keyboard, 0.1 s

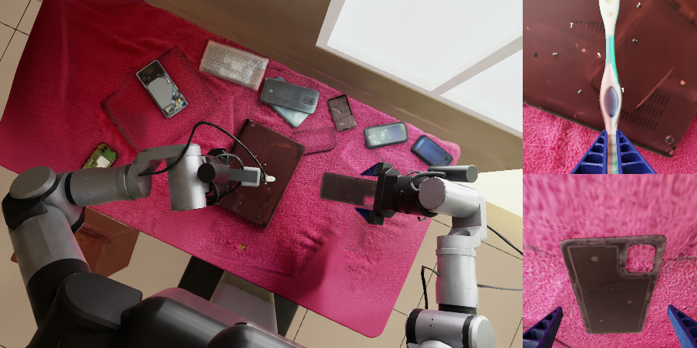R 259 1046 6, -37 93 6, -18 -1 -98, 90. L -95 998 47, 23 97 4, -8 6 -100, 9. Camera 1075, -1 100 5, 100 1 0

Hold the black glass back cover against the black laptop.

R> f4 s1 L> x9
